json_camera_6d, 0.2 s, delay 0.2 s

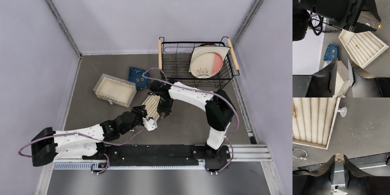R 97 98 924, 5 46 89, 94 27 -19, 20. L -6 61 860, 72 -40 57, 20 90 39, 26. Camera 946, -3 -48 -88
{"right": {"position": [0.097, 0.098, 0.924], "rotation": [0.325, -0.848, 0.419, 0.944, 0.268, -0.191], "gripper": 0.020}, "left": {"position": [-0.006, 0.061, 0.860], "rotation": [0.667, 0.168, -0.726, 0.199, 0.899, 0.390], "gripper": 0.026}}

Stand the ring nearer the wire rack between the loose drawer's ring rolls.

{"right": {"position": [0.097, 0.098, 0.924], "rotation": [0.325, -0.848, 0.419, 0.944, 0.268, -0.191], "gripper": 0.013}, "left": {"position": [0.025, 0.105, 0.872], "rotation": [0.681, 0.384, -0.624, 0.082, 0.806, 0.586], "gripper": 0.025}}
